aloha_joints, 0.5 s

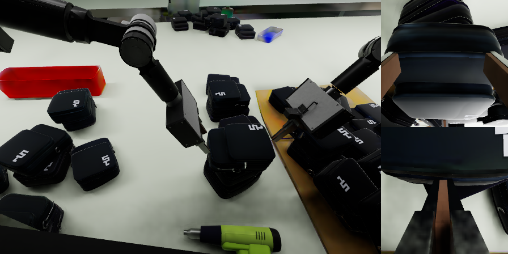R joints 3 57 5 -91 118 76 -43, 498 -206 202, -17 51 -85, 98 19 -8, 0. L joints -32 85 19 -95 59 -47 -1, 456 5 211, 9 -45 -89, 98 18 0, 61. Torso joints 474. Base. Head 6 47. Camera 132 8 612, 68 8 -73, 11 -99 0
[-0.563, 1.482, 0.334, -1.662, 1.024, -0.813, -0.014, 0.83, 0.057, 0.992, 0.091, -1.593, 2.056, 1.331, -0.744, 0.00, 0.474, 0.000, 0.000, 0.000, 0.105, 0.819]

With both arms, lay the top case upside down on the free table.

[-0.543, 1.487, 0.360, -1.679, 1.056, -0.777, -0.031, 0.82, 0.029, 0.987, 0.077, -1.602, 2.035, 1.304, -0.754, 0.00, 0.474, 0.000, 0.000, -0.001, 0.102, 0.817]
